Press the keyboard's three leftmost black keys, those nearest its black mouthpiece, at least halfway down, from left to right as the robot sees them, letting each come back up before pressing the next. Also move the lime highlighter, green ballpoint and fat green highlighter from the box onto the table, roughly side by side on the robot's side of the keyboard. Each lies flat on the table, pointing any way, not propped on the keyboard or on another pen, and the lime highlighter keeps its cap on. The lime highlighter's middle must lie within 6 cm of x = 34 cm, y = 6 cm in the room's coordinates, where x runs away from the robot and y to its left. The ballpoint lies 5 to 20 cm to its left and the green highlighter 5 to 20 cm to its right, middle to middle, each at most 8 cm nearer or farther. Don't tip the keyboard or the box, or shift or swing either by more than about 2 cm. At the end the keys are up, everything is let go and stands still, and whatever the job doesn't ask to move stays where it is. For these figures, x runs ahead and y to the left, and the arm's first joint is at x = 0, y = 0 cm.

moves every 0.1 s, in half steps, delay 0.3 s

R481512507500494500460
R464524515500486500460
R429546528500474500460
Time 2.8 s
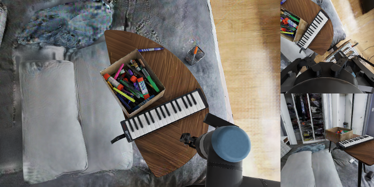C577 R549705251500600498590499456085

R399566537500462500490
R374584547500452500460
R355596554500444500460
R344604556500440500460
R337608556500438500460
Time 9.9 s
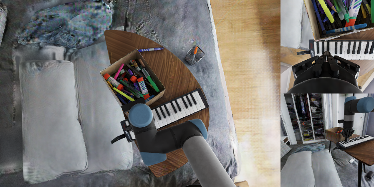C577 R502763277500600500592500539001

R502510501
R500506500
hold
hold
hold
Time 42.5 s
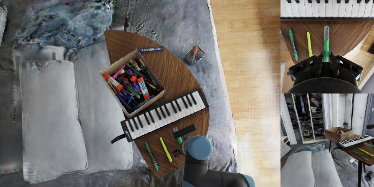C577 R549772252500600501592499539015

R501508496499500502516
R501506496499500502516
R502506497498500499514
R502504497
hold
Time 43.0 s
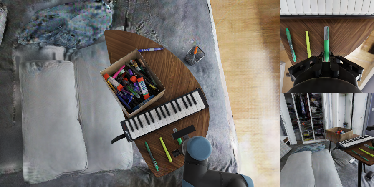C577 R549773251500600501592500539030

hold
hold
hold
hold
R499478502500500500540
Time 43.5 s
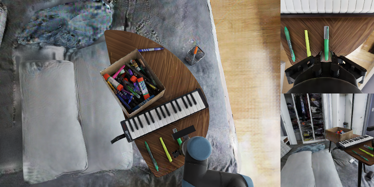C577 R549774251500600500592500539030

R499456502500500500540
R494416501502500501540
R493384500502500501540
R479354496502500501540
R467334493502500501533
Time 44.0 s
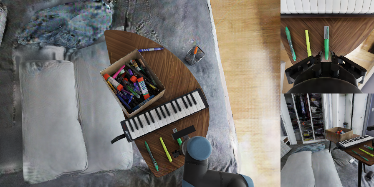C577 R549772251501600500592500539034

R461348491500500500519
R462366489500500500515
R471406493500500500510
R482440495
R489466498
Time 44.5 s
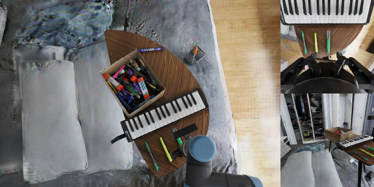C577 R546752250500600500592500539078

R496482499
R497490501
R499494502
hold
hold
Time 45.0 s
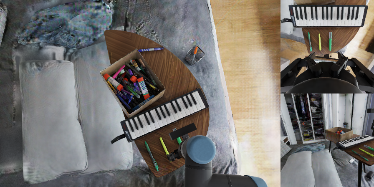C577 R543743249500600500592500539085

hold
hold
hold
hold
hold
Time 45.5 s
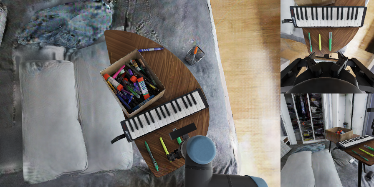C577 R543742250500600500592500539085

hold
hold
hold
hold
hold
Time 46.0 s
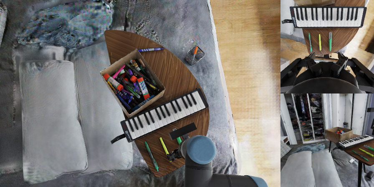C577 R543742250500600500592500539085

hold
hold
hold
hold
hold
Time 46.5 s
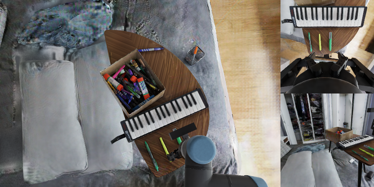C577 R543743250500600500592500539085

done
